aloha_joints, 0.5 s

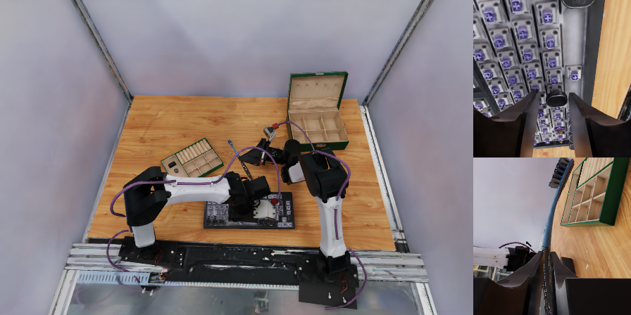R joints 22 131 59 77 -60 75, 360 17 98, 13 99 4, 32 -1 -95, 8. L joints -64 104 71 -47 4 24, 147 10 39, -1 -17 -99, -100 -3 1, 31. Camera -146 -47 954, 50 9 -86, 13 -99 -3
[-1.122, 1.824, 1.238, -0.825, 0.070, 0.421, 0.36, 0.379, 2.287, 1.029, 1.338, -1.053, 1.308, 0.10]

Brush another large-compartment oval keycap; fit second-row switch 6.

[-1.068, 1.728, 1.281, -0.966, 0.053, 0.294, 0.36, 0.379, 2.286, 1.029, 1.338, -1.053, 1.308, 0.00]
